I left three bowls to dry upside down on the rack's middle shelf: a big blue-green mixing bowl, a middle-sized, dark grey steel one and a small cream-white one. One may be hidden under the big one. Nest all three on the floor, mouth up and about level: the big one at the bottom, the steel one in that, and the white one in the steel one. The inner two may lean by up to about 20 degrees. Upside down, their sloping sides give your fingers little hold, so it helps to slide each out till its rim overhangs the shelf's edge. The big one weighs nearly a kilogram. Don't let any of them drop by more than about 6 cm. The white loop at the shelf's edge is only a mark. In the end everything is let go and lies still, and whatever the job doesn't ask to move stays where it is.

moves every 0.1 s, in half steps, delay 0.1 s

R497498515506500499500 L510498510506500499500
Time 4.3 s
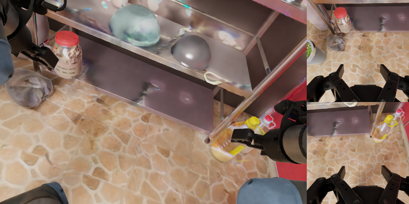C546 R602603323511587548597501475088 L450605359510588547598501478088

R493496530512498498500 L518494521513502496500
R483490562527496493485 L541488548527502491485
R477486585537496491485 L556482565539504489485
R466482616551494489470 L578478588551504487470
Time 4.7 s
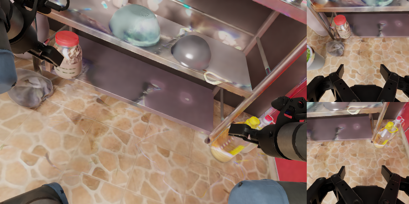C546 R601601330513581557597502476081 L454603365513582556597500477081

R464480630557494488484 L586474598558506484484
R460480639560492485470 L594474605562506483470
R460478639560494485484 L592474606562506481483
R463482624554494486475 L583478593554506484474
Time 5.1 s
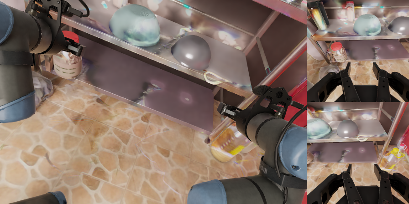C546 R594597354515554583598502481050 L470598383522554581596500474050

R469484611549494489488 L573480582546504486488
R479490577533496492485 L553486558533502490485
R485494555523498494495 L538492542523502492495
R492498524509500496500 L515498518509502496500
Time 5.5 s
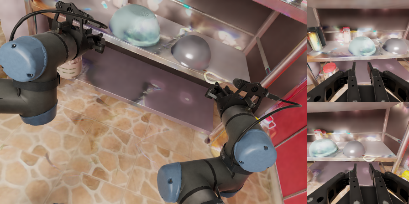C546 R589594372515527595599501484030 L482594397527527592596500471029

R496502511 L507502507
hold
hold
hold
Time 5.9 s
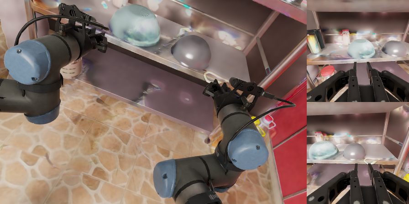C546 R588594374515524596599500484027 L484594399528525593596500471026

R499502514498500500500 L506502513
R497504527496500501500 L513502528496498501500
R492506560492502501500 L529502560492496503500
R488508581489504504500 L541504580489496504500
R485512612485504505500 L556510610485496505500
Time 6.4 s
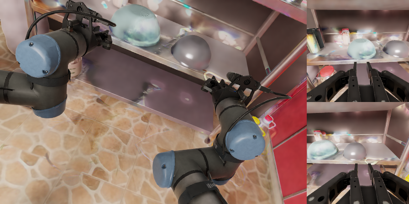C546 R587595381516527595599500484027 L487594405527528592596500472026

R483514623482504503500 L562510623482494503500
R483516633480504503500 L568510632480494503500
R481514633480506503500 L568512630483494505500
R485514620484504503500 L559510617485494505500
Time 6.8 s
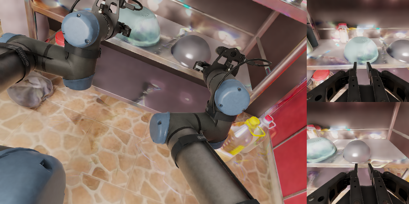C546 R584597404517538591598500481027 L498596428523538590597500476026

R486512606486504502500 L555510604487494504500
R493510574490502502500 L537506573488496502500
R493506554492502503500 L527506552492498501500
R498504525 L510502525
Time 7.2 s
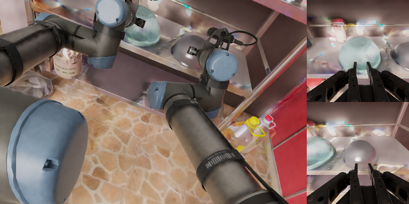C546 R581599421519546587598500479027 L507597445519546587598500478026

R500502510 L506502511
hold
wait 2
R503500516 L503502516
R508502531498500500500 L506502532
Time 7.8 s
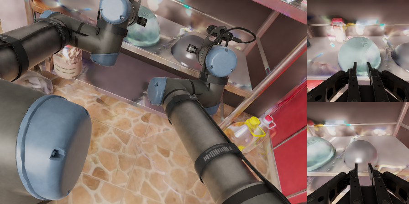C546 R581599424518547586598500479027 L508598447519547586598500479026

R514504567496500501500 L514504567496500501500
R520506590494500501500 L520504590
R526508623492500501500 L528506623494500501500
R531510639492500501500 L530508637494500501500
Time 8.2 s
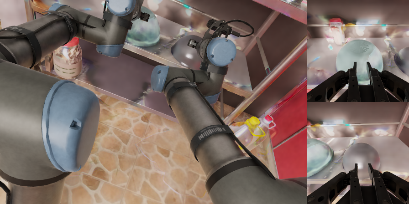C546 R584600436518549585598501479027 L511598460519549585598500479026

R532510647492500501500 L532508645492500501500
R531512643492500501500 L529510639492500501500
R529512629492500501500 L527512627494500501500
R525514617492500501500 L525514617494500501500
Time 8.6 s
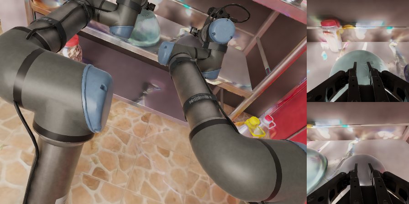C546 R589602462518553583598501479027 L516599486518552583598500479026

R521514598494500499500 L521516598494500501500
R519516584494500499500 L519516584494500501500
R515522562 L515522560
R511526551 L513524551
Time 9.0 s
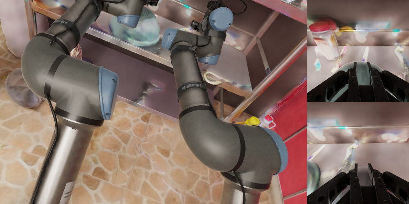C546 R593604480518557581598500479027 L520602503518555581598500479026

R508532535 L508530533
R507532527 L505530528
R505530515 L502528514498500500500
R502524510 L501520508
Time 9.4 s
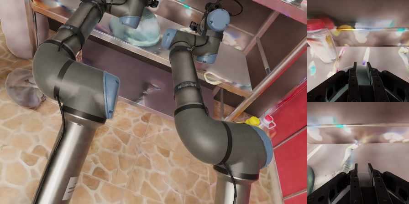C546 R595609486518557580598500479027 L521607509518556581598500479026

R500516498 L499514494
R498514490 L498510486
R496506476 L495498472498500500500
R492496469 L492492467
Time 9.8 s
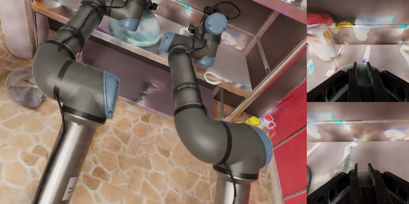C546 R595613486518557580598500479027 L521610508518557581598500479026

R489494463 L491494461
R489494461 L491496459
R488496455 L490496453
R487496451 L487496451
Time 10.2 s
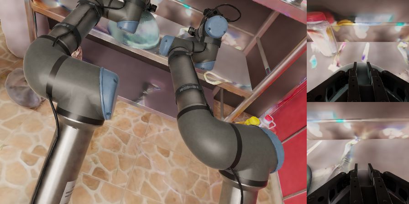C546 R593613479518557580598500479027 L520609502518557580598500479026

R487496451 L486498446
R488494453 L486498444
R490482465 L488498443
R491472473 L489498447
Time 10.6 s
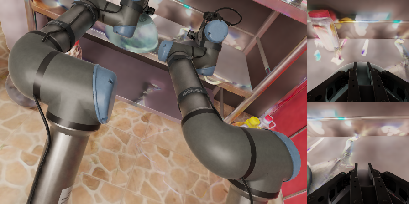C546 R592612471518557580598500479027 L518609492518557580598500479026

R496460489 L491488459
R497456494 L493480471
R498458502 L491466471502502502500
R500466500 L489456463505502503500
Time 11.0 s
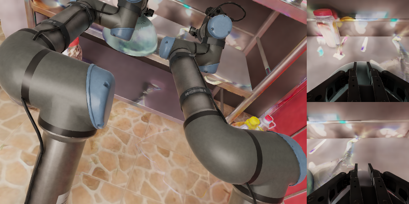C546 R591607468518557580598500479027 L516608485518557580598500479026

R500478500 L484456434513504506500
R500488500 L480462412517506507500
R500494500 L474476379526508512500
R500496500 L470484365529510513500
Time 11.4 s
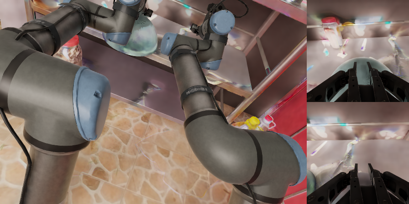C546 R591603469518557580598500479027 L513601472518551584597505476026

L467494360536510518500
L470496367541512523500
L473508383550512532500
L475514391556512539500
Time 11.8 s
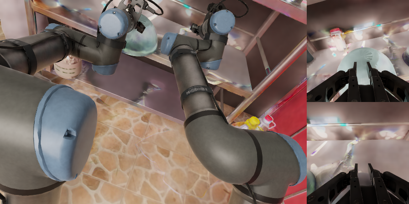C546 R591603469518557580598500479027 L508601448519533593593523473026

L478526408561508544500
L481532418563504546500
L486550442565496545500
L490560453565490545500
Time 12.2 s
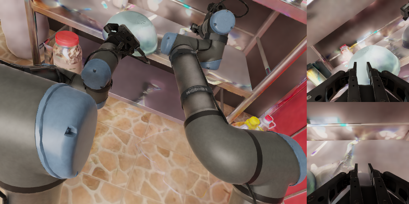C546 R591603469518557580598500479027 L504605431518500598581556485026

L492572469567484543500
L493578473567482543500
L497580480566480541500
L497578482566480539500
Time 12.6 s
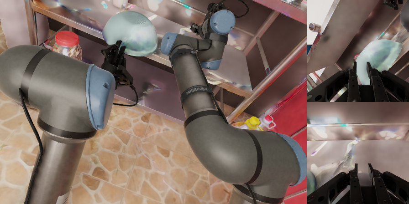C546 R591603469518557580598500479027 L503618425514463592562576521026

L499574496567476533500
L499572506568474527500
L504568522570470518500
L507566529573470513500
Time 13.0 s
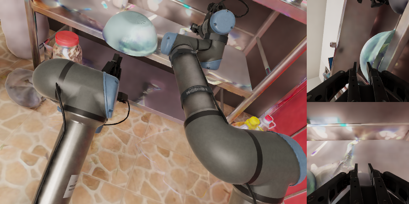C546 R591603469518557580598500479027 L503631425512430570540568561026

L508558535567472509500
L508550531558474506500
L504536524539482503500
L503526516529488503500
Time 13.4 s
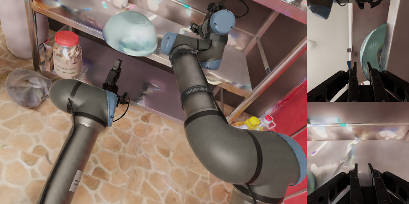C546 R591603469518557580598500479027 L504641430507408539524539589026

L501512506513494502500
L500506502506498501500
hold
hold
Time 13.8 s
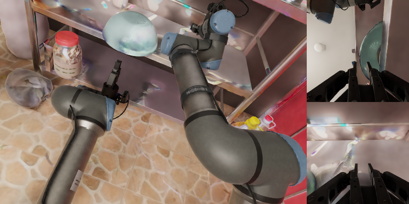C546 R591603469518557580598500479027 L504643432507405530521531593026

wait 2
L500496502
L501488506
L504472511
L504458513
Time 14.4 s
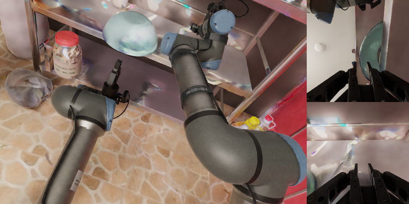C546 R591603469518557580598500479027 L504643432507405530521531593026

L505442517
L505438519
L508434521
L507436519
